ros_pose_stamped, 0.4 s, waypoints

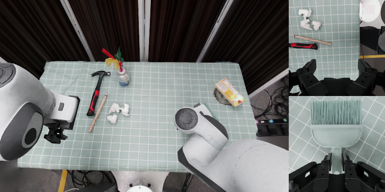R 417 -231 83, 19 -28 -94, -83 -55 0, 20. L 327 253 301, -3 0 -100, -100 0 3, 85. Camera 206 -22 896, 39 3 -92, 8 -100 1
right_pose: {position: {x: 0.4168, y: -0.2313, z: 0.0833}, orientation: {x: 0.868, y: -0.465, z: 0.152, w: 0.080}}
right_gripper: {position: 0.0205}
left_pose: {position: {x: 0.3267, y: 0.2534, z: 0.3010}, orientation: {x: 0.706, y: -0.708, z: -0.010, w: 0.008}}
left_gripper: {position: 0.0850}

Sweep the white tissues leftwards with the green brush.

right_pose: {position: {x: 0.4184, y: -0.2314, z: 0.0445}, orientation: {x: 0.868, y: -0.465, z: 0.153, w: 0.081}}
right_gripper: {position: 0.0000}
